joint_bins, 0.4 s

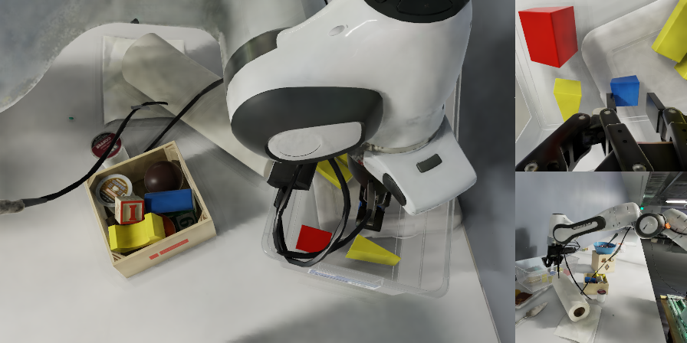R joints -5 56 8 -54 -10 121 27, 830 -12 50, 17 -3 -99, 39 92 4, 35. Camera 659 -220 570, 4 46 -89, 100 -8 0

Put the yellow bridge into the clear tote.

127 128 129 127 127 129 128 126
